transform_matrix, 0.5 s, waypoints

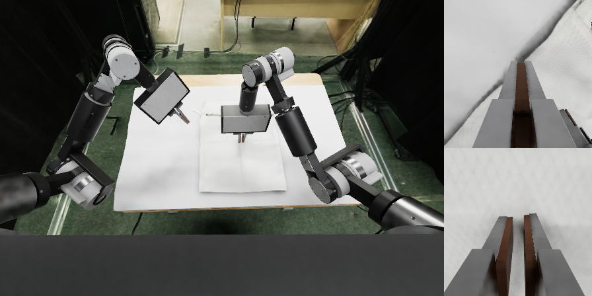R 527 -75 18, 0 0 -100, 3 -100 0, 6. L 572 115 74, -1 -42 -91, 69 -66 30, 0. Base. Head 0 60. Camera 136 0 650, 50 -1 -87, 0 -100 1
right matrix: 0.999 0.033 0.004 0.527 0.033 -0.999 -0.003 -0.075 0.004 0.003 -1.000 0.018; gripper: 0.006
left matrix: 0.723 0.690 -0.010 0.572 0.624 -0.660 -0.418 0.115 -0.296 0.296 -0.908 0.074; gripper: 0.000
base: 0.000 0.000 0.000
head: 0.000 1.048

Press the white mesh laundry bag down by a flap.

right matrix: 1.000 0.027 0.001 0.527 0.027 -1.000 -0.002 -0.075 0.001 0.002 -1.000 0.032; gripper: 0.029
left matrix: 0.645 0.764 -0.003 0.575 0.692 -0.586 -0.422 0.103 -0.324 0.270 -0.907 0.068
head: 0.000 1.047
